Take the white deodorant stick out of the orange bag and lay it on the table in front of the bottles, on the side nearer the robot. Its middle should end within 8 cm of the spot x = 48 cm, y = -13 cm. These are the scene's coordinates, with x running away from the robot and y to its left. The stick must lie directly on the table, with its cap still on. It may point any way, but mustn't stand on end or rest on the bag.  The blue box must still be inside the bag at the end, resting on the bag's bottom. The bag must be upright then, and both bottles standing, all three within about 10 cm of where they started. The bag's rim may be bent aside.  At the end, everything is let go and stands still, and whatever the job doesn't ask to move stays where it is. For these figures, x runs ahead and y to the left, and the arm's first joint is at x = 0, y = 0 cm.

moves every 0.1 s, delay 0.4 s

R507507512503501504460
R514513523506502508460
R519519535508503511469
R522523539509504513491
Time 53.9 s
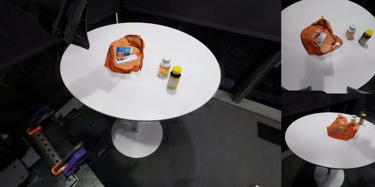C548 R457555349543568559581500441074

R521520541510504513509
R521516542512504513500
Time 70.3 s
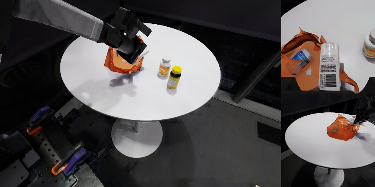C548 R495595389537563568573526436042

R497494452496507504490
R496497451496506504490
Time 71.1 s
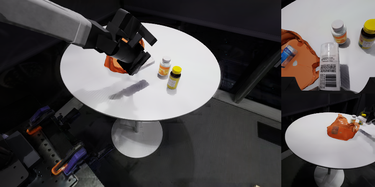C548 R497592364543567560562526426042

R503518489502499497490
R507517494503498496490
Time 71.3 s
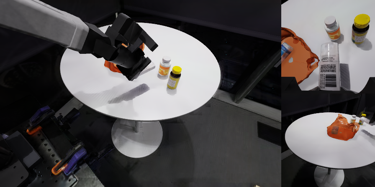C548 R496595358542569558560526425042

R507514497502499497490
R506516498
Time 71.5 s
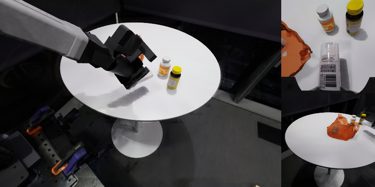C548 R494601352540572556559527424042

R503517499
R502517498
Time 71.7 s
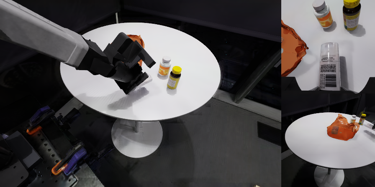C548 R494603351541571557560527424042

R502516498
R502512498
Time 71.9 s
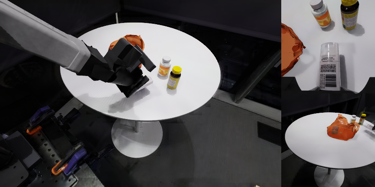C548 R496605350542570558560526424042

R502509499
R502509499
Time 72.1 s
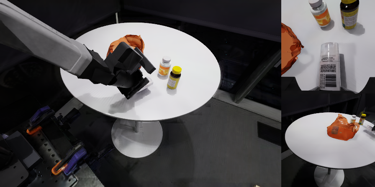C548 R496608350542570558560526425042

R501511500
R500513499
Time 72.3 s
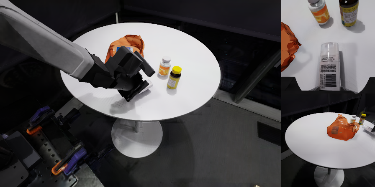C548 R496610350542570558560526425042

R500511499
R500507499
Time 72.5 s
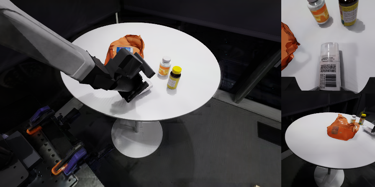C548 R496611350542569558561526425042

R500504499
R500502499
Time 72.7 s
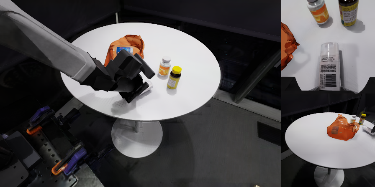C548 R496612350542569559561526425042

R500503499
R499503499
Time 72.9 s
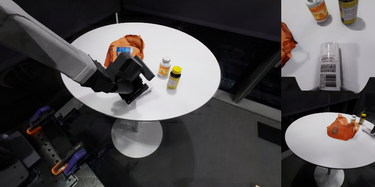C548 R496614350542569558561526425042

R499503499
R499503499
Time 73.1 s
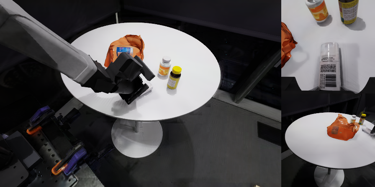C548 R496614350543569559561526425042

R499502499
hold
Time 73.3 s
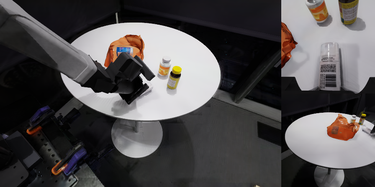C548 R496614350542569559561526425042

hold
hold
R500501499500500500524
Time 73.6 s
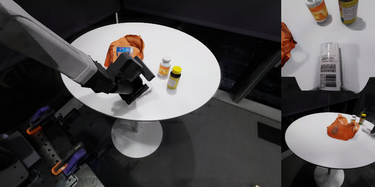C548 R496614350542569558561526425042

R500501499500500500524
R500501500500500500523
R499501500499500500505
